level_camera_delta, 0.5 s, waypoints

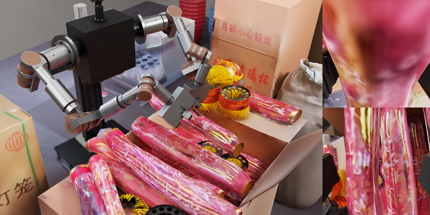R 129 955 1293, 64 76 10, -61 59 -54, 72. L 123 1020 1462, -29 96 -5, -72 -25 -65, 65. Camera 1998, 0 56 83, 100 0 0

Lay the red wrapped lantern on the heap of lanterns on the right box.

R535518528503499497500 L493497496497501504459
